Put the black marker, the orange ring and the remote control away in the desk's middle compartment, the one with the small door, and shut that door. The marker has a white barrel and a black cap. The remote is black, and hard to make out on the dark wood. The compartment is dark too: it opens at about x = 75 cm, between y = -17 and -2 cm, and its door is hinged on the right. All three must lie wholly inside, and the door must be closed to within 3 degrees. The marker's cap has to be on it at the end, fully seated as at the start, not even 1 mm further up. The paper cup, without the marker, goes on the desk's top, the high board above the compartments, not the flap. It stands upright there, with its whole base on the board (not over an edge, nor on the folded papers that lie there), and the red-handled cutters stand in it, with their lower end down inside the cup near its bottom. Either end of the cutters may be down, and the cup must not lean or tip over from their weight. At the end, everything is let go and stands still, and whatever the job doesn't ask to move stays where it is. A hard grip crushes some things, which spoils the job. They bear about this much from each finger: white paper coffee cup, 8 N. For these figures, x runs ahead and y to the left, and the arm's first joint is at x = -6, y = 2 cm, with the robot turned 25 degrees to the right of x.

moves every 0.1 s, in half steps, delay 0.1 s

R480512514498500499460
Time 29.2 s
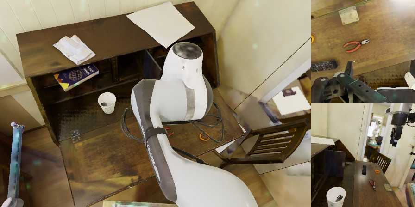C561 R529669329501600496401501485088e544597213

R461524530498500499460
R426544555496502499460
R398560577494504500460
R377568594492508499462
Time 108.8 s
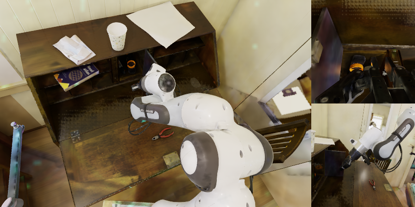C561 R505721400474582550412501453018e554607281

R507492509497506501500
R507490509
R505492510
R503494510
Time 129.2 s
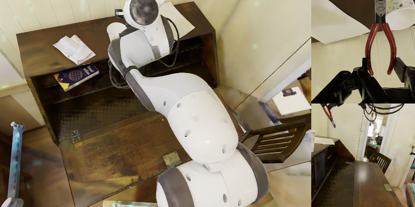C561 R492632424489562577401501485046e540599265

R380498626538466512490
R403524604532472512490
R422546586527478508490
R450570558519486505490
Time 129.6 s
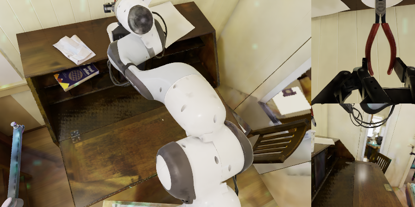C561 R478633437474548584404499470046e540605279

R467582537513492505490
R475586521511496504490
R480592507509498505490
R479586499505498504490
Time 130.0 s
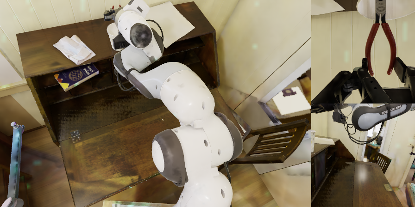C561 R476645442470542586406501467046e538610286

R479580494
R477564493
R478554496
R477538498
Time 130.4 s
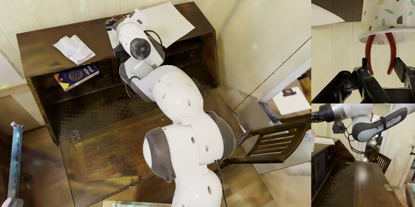C561 R476656442470541586405500467046e534612288

R475526497
R475518499
R475514499
R475514499
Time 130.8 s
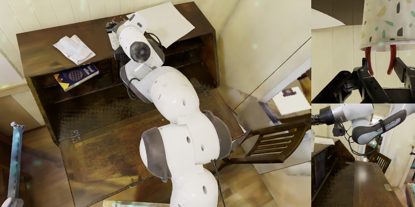C561 R476658442470541586405500467046e532613288

R475514499
R478512500
R484508503
R494502504
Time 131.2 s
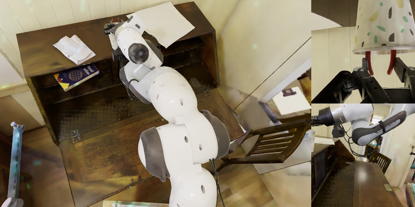C561 R474660441469541586406500466046e532613288

R500496506
R502494507
R500494506
R499496504
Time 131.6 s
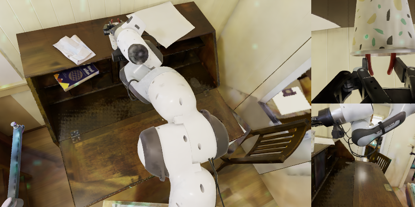C561 R473660441469540586406500466046e531613289

hold
hold
hold
hold
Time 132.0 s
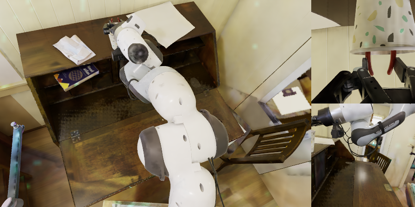C561 R473659441469540586406500466046e531614289

hold
R500500500500500500520
R500500500500500500520
R500500500500500500520
R500502500500500500513
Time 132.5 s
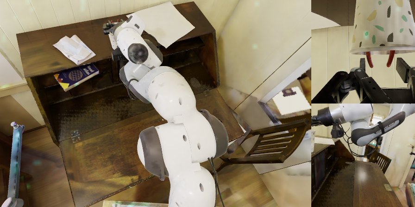C561 R473659441468540586406500466057e531614289

R501504498
R501506498
R503506499
R503504499
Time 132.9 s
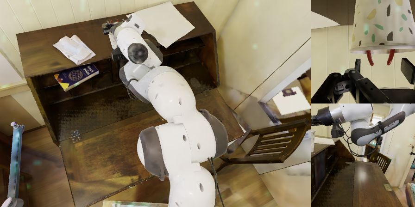C561 R473659442468540586406500466066e531614289

hold
hold
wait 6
R507492481
R513484464
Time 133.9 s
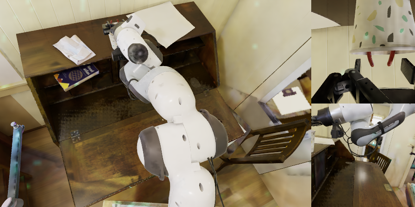C561 R473659442468540586406500466066e531614289

R524474436494502498500
R531464411487502495500
R538462405479502492500
R540468400475502486500
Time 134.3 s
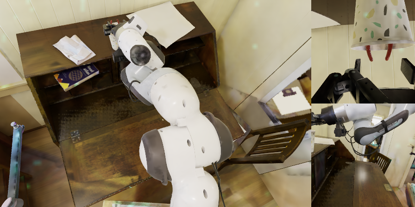C561 R475656437468540586406498466066e534610285

R548470396470502482500
R539486403471498480500
R532496403472496479500
R530504404470496478500
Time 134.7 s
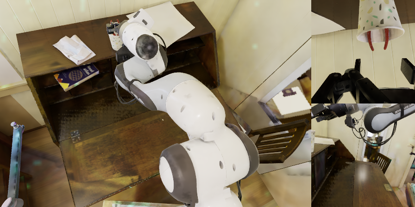C561 R480649427470550581406495467066e542603275

R524510426477496481500
R516510446485498484500
R512512464492498488500
R507514475495498492500
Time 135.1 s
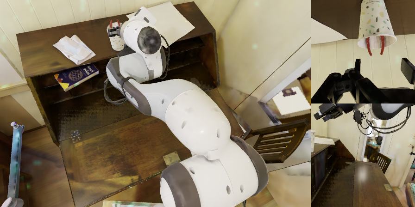C561 R483648420472559576406497467066e542599266

R508512479495498492500
R505508482497498492500
R504504484496498494500
R501500485
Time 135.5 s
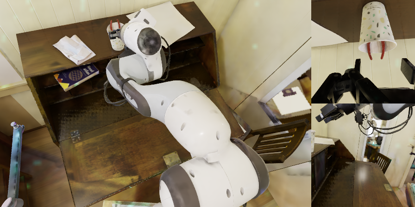C561 R483650418472560575406499466066e541599265

R501498492
R501498496
hold
hold
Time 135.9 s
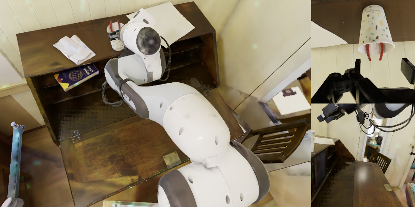C561 R484650416473562574406500466066e541598263

R500502504
R499500504
R497500503
R497500503
R497500503
R497500503
R497500503
R497500503
R497500503
R497500503
R497500503
R497500503
R497498503
R497498503
R497496503
R499496504
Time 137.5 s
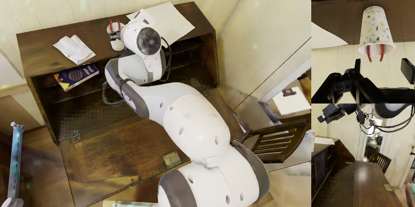C561 R484650416473562574406500466066e541598263

R499496504
R499496504
hold
hold
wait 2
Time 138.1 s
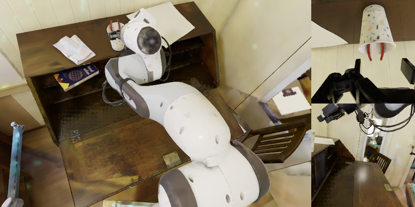C561 R484650417473562574406500466066e541598263

hold
hold
hold
hold
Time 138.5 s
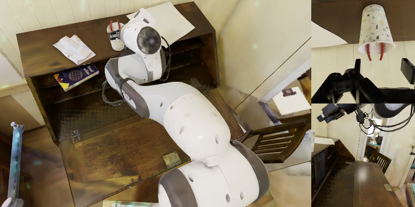C561 R484650417473562574406500466066e541598263

done
